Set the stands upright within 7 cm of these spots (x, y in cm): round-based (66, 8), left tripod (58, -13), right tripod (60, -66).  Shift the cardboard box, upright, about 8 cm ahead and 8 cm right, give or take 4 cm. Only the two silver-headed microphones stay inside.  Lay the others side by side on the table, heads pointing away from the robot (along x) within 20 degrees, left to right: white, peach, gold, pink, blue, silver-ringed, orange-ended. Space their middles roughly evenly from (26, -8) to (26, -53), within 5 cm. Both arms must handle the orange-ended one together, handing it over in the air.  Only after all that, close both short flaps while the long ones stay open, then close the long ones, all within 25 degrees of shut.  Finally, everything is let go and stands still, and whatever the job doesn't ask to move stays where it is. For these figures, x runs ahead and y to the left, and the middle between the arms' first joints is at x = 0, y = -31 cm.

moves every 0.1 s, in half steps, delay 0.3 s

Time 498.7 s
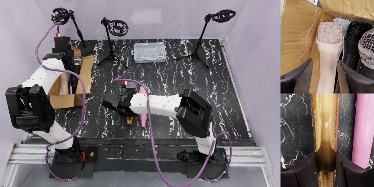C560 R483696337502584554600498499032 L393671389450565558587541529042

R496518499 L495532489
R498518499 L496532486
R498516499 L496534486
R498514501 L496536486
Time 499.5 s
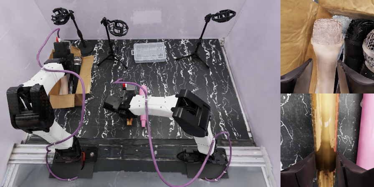C560 R483700337501584554600499499032 L391677388451564559587540528042

R502508499 L500524485
R502506499 L500524484
L502520485
L502510491
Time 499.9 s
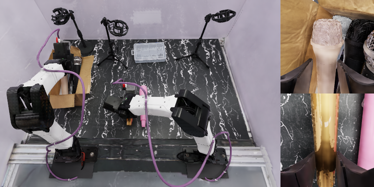C560 R482701337501584554600499499032 L391677389452564559587540528042

hold
hold
hold
R499500498500498500520 L502498499500500500460
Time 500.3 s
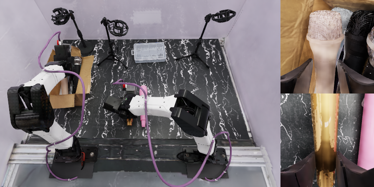C560 R483701337502584554600499499032 L391680387452566558587540527042

R500498500500498500520 L502498499500500500460
R500498500500498500519 L500498500500500500467
L500498500500500500467
R501480498 L500496500500500500467
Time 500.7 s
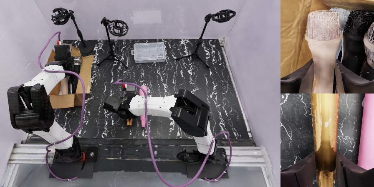C560 R482701337501584554600499499049 L391680387452566558588540527034

R501464498 L500496500
R502434499 L506482500507502502490
R500404500 L513468501509504504490
R498394501 L516460500512504505490
